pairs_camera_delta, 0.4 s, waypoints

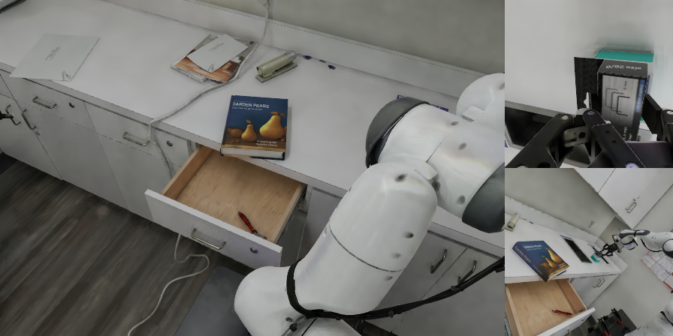R 630 -1 1009, -4 31 95, -46 84 -29, 46. Camera 860, 1 -65 -76

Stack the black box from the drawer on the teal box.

position x=+1 y=+2 z=-3 rotation rx=-0.2 ry=-0.5 rz=+0.7 grip=-40
